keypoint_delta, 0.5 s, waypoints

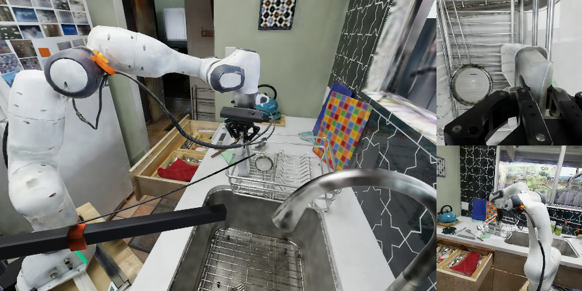R 93 403 713, -1 100 0, -93 -1 35, 19. Camera 796, 0 49 87, 100 0 0

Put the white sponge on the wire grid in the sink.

R501394487477499506514499493
